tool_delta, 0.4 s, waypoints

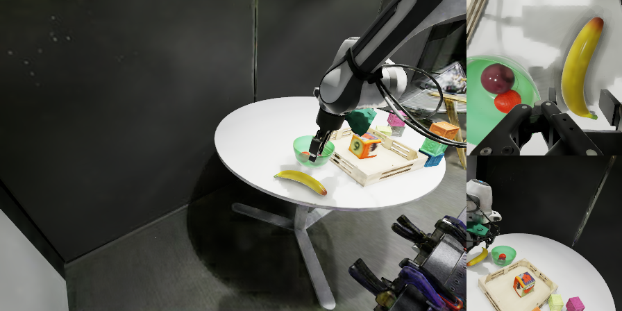R 253 420 610, -11 99 10, -62 1 -78, 51. Camera 542, -2 56 83, 100 4 0

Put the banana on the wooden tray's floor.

R512518527503500515501
